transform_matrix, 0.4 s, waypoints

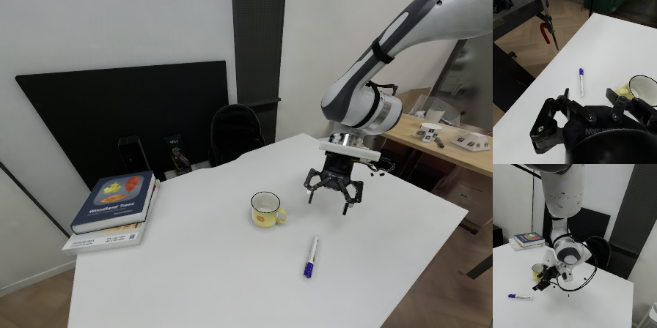R 466 17 124, -35 59 -73, 86 51 0, 88. Camera 274 387 537, 71 -41 -57, -51 -86 -2
matrix: -0.371 0.859 -0.353 0.466 0.624 0.512 0.591 0.017 0.688 -0.001 -0.725 0.124; gripper: 0.088

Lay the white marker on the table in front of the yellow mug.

done
